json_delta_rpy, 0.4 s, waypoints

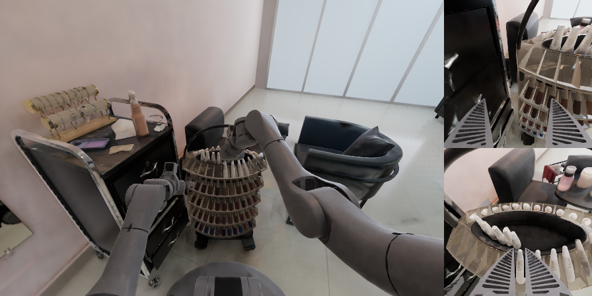R 587 10 776, 58 17 -80, 16 -98 -9, 18. L 516 231 690, 77 2 -64, 1 -100 -1, 119. Base. Camera -115 23 1314, 83 1 -55, 1 -100 1

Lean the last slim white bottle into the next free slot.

{"right": {"position": {"x": -8.3, "y": 5.2, "z": 14.2}, "rotation": {"roll": 2.7, "pitch": -9.6, "yaw": 9.7}, "grip": 0.16}, "left": {"position": {"x": -0.1, "y": 0.0, "z": -0.2}}, "base": {"forward": -0.2, "left": 0.0, "turn_left": 0.0}}
